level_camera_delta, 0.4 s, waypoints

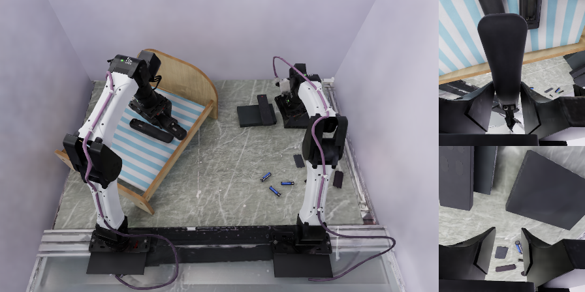R 302 880 641, 0 96 27, 93 -10 36, 41. L -178 728 521, 5 99 15, 62 -15 77, 40. Camera 958, 1 86 50, 100 -2 0

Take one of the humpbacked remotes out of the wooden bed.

R560534409471466496499 L650531451493520500460
